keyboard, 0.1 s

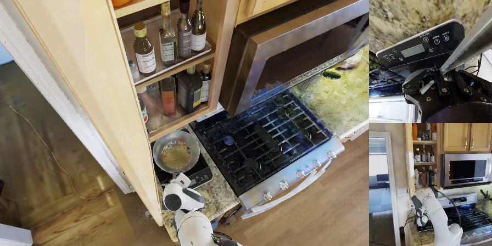R -45 1313 397, -2 85 53, -100 0 -4, 19. Camera 1419, 1 87 50, 100 -1 0

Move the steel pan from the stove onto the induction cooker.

> a1 x19
